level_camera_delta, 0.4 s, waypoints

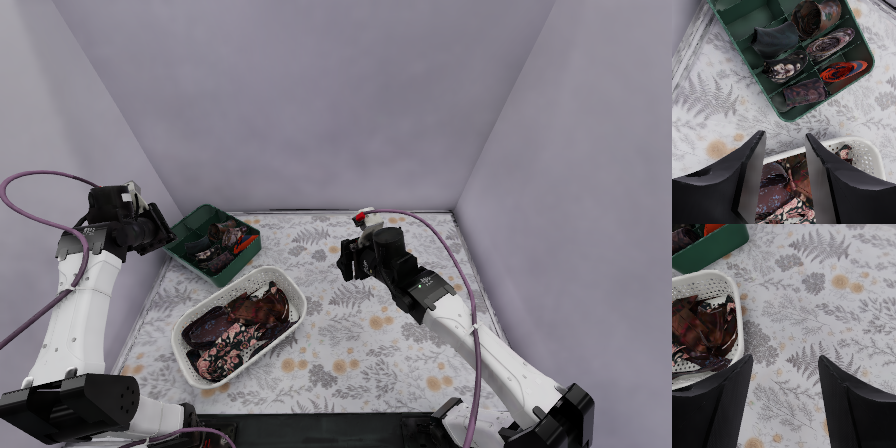R 36 581 403, -51 43 74, 85 16 50, 53. L -434 554 444, -20 67 72, 88 -20 44, 32. Camera 854, 0 74 67, 100 0 0

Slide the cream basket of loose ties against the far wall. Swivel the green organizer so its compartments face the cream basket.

R389591539482482508499 L406604585484453495499
